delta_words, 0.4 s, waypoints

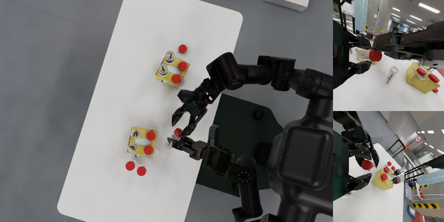R 45 1213 -2, -53 52 -67, -48 47 74, 53. L 23 1255 -36, -81 47 34, 56 80 23, 38. Camera 1372, 0 100 7, 100 0 0

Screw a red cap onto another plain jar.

R right 12 down 8 near 6 tipaway 27 ccw 29 tipleft 33 open 1 L down 1 tipaway 0 close 15
